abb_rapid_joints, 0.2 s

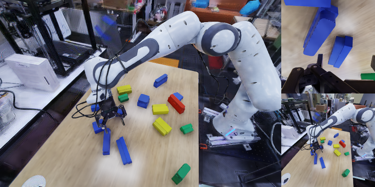R joints -13 47 26 -82 12 106 -128, 613 191 83, -38 44 -81, -76 -65 0, 83. Camera 467 513 693, 7 -69 -72, -98 -16 5
MoveAbsJ [-12.7,46.6,25.7,-82.4,12.4,106.2,-128.1], vmax, fine, tool0;
g_MoveTo 83.3;

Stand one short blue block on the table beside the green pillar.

MoveAbsJ [-9.4,51.6,23.5,-72.2,8.4,104.1,-125.7], vmax, fine, tool0;
